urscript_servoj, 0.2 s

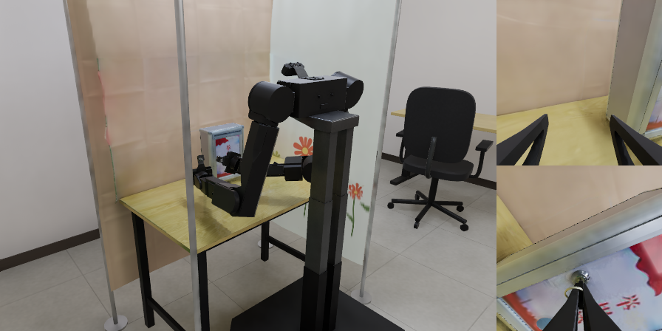R joints -15 -7 39 -67 65 -20 33, 621 45 147, 100 3 -2, 3 -42 91, 4. L joints 4 -16 -10 81 15 -9 8, 611 204 127, 96 -28 1, -28 -96 0, 64. Torso joints 40. Base. Camera -775 1047 737, 72 -60 -34, -64 -77 0
servoj([-0.2580, -0.1281, 0.6881, -1.1777, 1.1290, -0.3516, 0.5745]) # right
rq_move(246) # right
servoj([0.0718, -0.2783, -0.1781, 1.4118, 0.2663, -0.1540, 0.1403]) # left
rq_move(91) # left
set_torso([0.040])
set_base([0.000, 0.000, 0.0000])

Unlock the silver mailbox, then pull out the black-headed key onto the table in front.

servoj([-0.2407, -0.1779, 0.6737, -1.1511, 0.7873, -0.5593, 0.4162]) # right
rq_move(255) # right
rq_move(93) # left
set_base([0.000, 0.000, 0.0004])
